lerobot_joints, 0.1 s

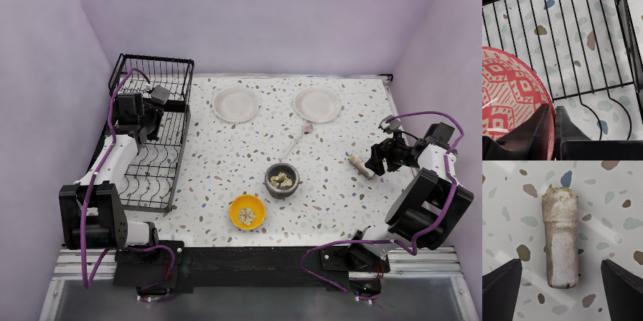R joints -34 84 53 -39 -44 -61, 300 -383 99, 59 44 -68, 60 -80 0, 63. L joints 4 75 50 -16 7 20, 363 323 139, 75 -6 -66, -24 -95 -19, 6. Camera -195 32 942, 49 1 -87, 4 -100 1
{"right_j1.pos": -33.6, "right_j2.pos": 84.1, "right_j3.pos": 53.3, "right_j4.pos": -38.8, "right_j5.pos": -43.8, "right_j6.pos": -61.5, "right_grip.pos": 73, "left_j1.pos": 4.2, "left_j2.pos": 75.4, "left_j3.pos": 50.1, "left_j4.pos": -15.6, "left_j5.pos": 6.8, "left_j6.pos": 20.3, "left_grip.pos": 7}

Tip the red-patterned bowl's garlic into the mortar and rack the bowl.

{"right_j1.pos": -33.6, "right_j2.pos": 84.1, "right_j3.pos": 53.3, "right_j4.pos": -38.8, "right_j5.pos": -43.8, "right_j6.pos": -61.5, "right_grip.pos": 71, "left_j1.pos": 4.9, "left_j2.pos": 81.9, "left_j3.pos": 47.1, "left_j4.pos": -2.8, "left_j5.pos": 4.9, "left_j6.pos": 23.7, "left_grip.pos": 0}
